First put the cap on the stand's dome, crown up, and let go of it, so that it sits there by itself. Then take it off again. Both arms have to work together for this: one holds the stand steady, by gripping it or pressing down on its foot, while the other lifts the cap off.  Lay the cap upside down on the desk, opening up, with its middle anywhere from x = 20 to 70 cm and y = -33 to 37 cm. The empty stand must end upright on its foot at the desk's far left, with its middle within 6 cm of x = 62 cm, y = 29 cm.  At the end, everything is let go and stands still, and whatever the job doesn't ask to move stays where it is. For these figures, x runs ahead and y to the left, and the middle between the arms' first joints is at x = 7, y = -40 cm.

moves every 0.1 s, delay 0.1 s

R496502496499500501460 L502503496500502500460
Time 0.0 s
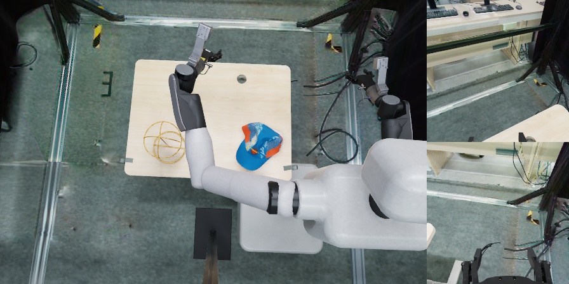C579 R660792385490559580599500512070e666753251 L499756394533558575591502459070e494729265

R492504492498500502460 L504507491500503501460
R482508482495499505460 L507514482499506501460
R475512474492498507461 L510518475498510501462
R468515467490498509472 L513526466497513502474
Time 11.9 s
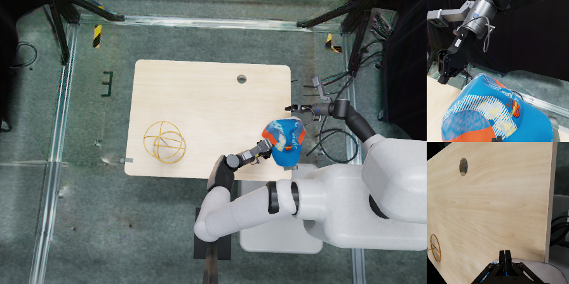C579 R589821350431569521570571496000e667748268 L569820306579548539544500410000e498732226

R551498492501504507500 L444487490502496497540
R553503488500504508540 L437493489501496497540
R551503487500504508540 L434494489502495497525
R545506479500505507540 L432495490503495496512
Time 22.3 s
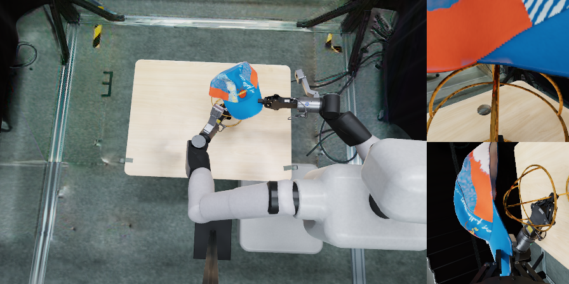C579 R543762337404524513522596481010e659749268 L520806354551533580584500446004e493732241

R491532493
R493527495
R493523494
R494520495
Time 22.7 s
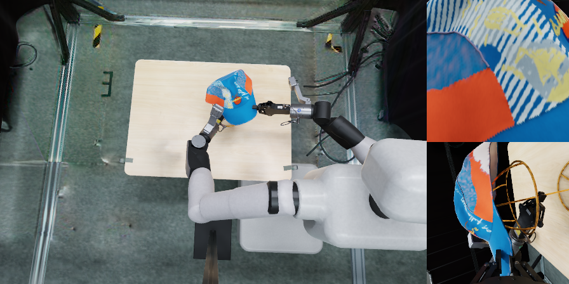C579 R540773335404525512523596482010e659749268 L520806354551533580584500447004e493732241

R495518496
R497513497e502497507
R498510498e504497508
R500507500
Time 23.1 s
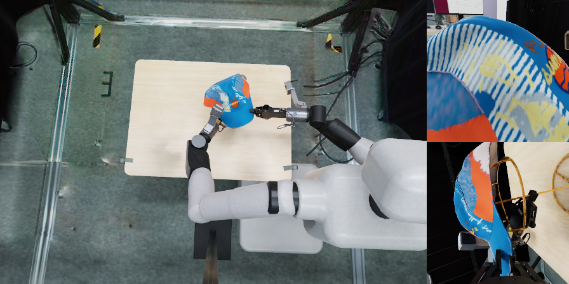C579 R538779334404525512522596481010e658749269 L520806354551533580584500447004e493732241

R501505501
R501504500
R501504500
R501504500
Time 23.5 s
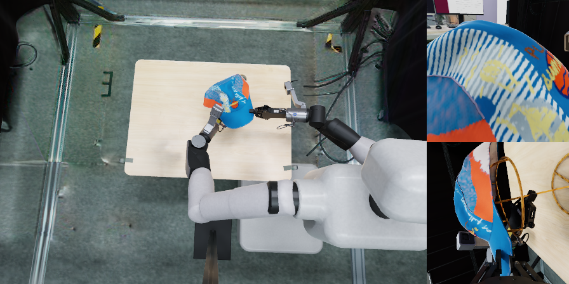C579 R538780334404524512522596481010e658748270 L520806354551533580585500447004e493732241

R501504500
R501504500
R501504500
R501503500
R501503500
R501504500499500499535 L500500500500500500523
R501504500499500499535 L500500500500500500523
R502498500500500500538 L500500500500500500517
R504495499500500501519
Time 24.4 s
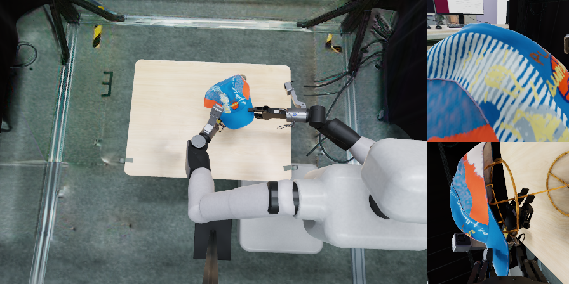C579 R539782334404526512524595480041e659748270 L520806354551533580585500447024e493732241

R510494499500500501508
R515494498e517498500
R520493498e521498498
R522492497
